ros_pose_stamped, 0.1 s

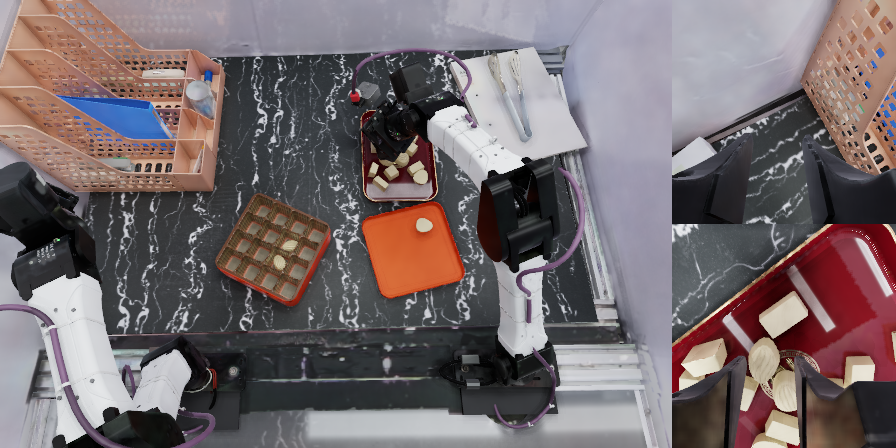R 479 -91 41, 30 41 -86, 81 -58 0, 36. L 259 518 245, 47 78 -42, 88 -46 13, 40. Camera -10 23 894, 34 0 -94, -1 -100 -1
right_pose: {position: {x: 0.4790, y: -0.0907, z: 0.0409}, orientation: {x: -0.857, y: -0.441, z: -0.236, w: 0.119}}
right_gripper: {position: 0.0362}
left_pose: {position: {x: 0.2590, y: 0.5181, z: 0.2454}, orientation: {x: -0.702, y: -0.465, z: -0.488, w: 0.230}}
left_gripper: {position: 0.0396}

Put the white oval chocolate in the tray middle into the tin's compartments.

right_pose: {position: {x: 0.4709, y: -0.0941, z: 0.0287}, orientation: {x: -0.863, y: -0.438, z: -0.223, w: 0.117}}
right_gripper: {position: 0.0365}
left_pose: {position: {x: 0.2591, y: 0.5182, z: 0.2455}, orientation: {x: -0.702, y: -0.465, z: -0.488, w: 0.230}}
left_gripper: {position: 0.0402}
